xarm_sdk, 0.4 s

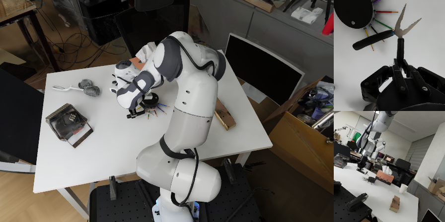R 499 175 90, -2 -1 -100, -97 -26 2, 19. Camera -303 51 1146, 61 -4 -79, -7 -100 0
arm.set_servo_cartesian([499.0, 174.8, 90.2, 178.9, -0.1, -74.9])
arm.set_gripper_position(185)

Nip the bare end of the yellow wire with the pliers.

arm.set_servo_cartesian([485.0, 249.0, 53.2, 180.1, 0.1, -33.2])
arm.set_gripper_position(0)
